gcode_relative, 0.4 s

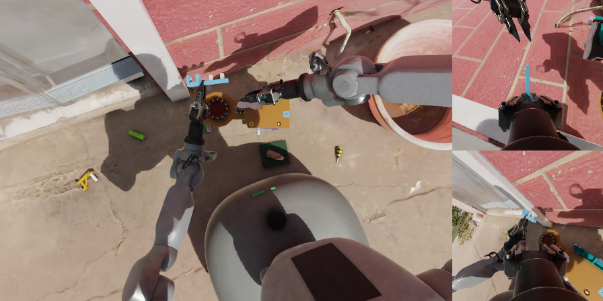R 485 -20 342, 25 75 -61, 38 -66 -65, 29. L 576 88 305, 85 -46 24, 9 -32 -94, 12. Camera 312 99 1142, 5 -2 -100, -32 -95 0

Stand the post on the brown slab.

T1 G91 G1 X10.6 Y40.8 Z16.1 A5.2 B0.2 C-7.0 S32.6
T2 G91 G1 X-8.9 Y34.8 Z10.6 A-9.4 B-2.2 C3.5 S0.0
